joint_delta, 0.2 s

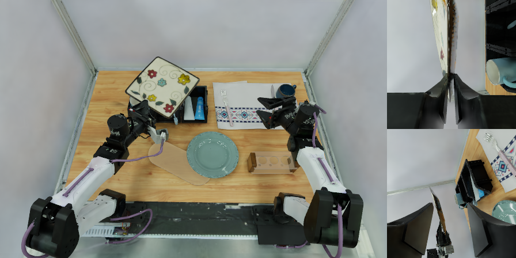R joints -6 63 34 12 -27 83, 353 -232 228, 89 37 -28, -26 -10 -96, 54. L joints -17 55 28 18 13 96, 344 199 244, 85 -49 -17, -12 13 -98, 9. Camera -172 10 947, 51 2 -86, 2 -100 -1

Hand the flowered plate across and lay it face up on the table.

R466496490480480479501 L555455469440523493491
